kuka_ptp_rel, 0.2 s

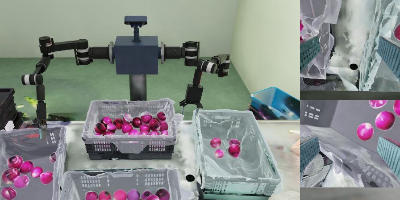R joints 4 22 -74 90 57 65, 717 -524 277, 60 6 -80, -68 -49 -54, 82. L joints -15 26 -95 79 -94 -32, 480 348 273, 10 -12 -99, 1 99 -12, 82. Torso joints 297. Base. Camera 1845 90 1321, -83 0 -56, 0 100 0

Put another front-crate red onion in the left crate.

R: GRIP(84.4)
L: PTP_REL {A1 -0.34, A2 5.53, A3 -2.15, A4 -1.40, A5 1.17, A6 -8.15}
L: GRIP(84.0)
